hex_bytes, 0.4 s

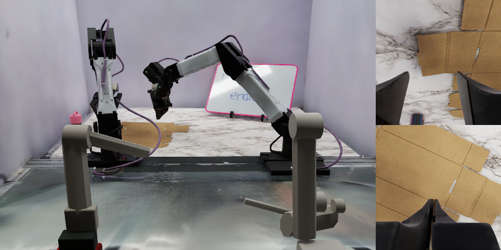R -128 385 1420, -28 69 67, 92 0 38, 0. L -361 396 1470, 3 97 25, 100 -2 -4, 70. Camera 461, 0 29 96, 100 0 0

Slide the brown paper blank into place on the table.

7E3801823800800800FFF7EF8018187F47F8805347
